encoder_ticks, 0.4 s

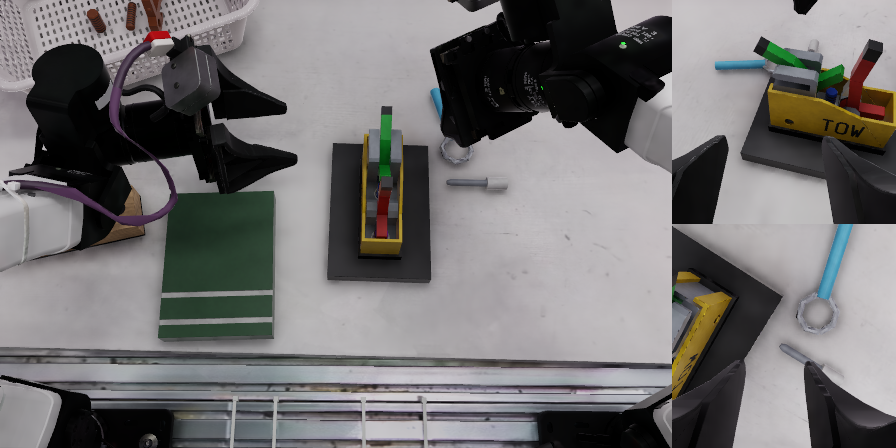R joints 27 89 69 -33 -5 1, 337 -114 136, 50 34 -80, 49 -87 -6, 37. L joints -12 89 34 46 65 8, 308 82 152, 22 -97 -7, -98 -22 0, 60. Camera -3 17 690, 36 1 -93, 1 -100 -1
2358,3063,2838,1670,1993,2059,37,1911,3062,2434,2569,2785,2141,60

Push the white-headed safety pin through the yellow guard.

2206,3050,2766,1732,1672,1709,36,1911,3062,2434,2569,2785,2141,60
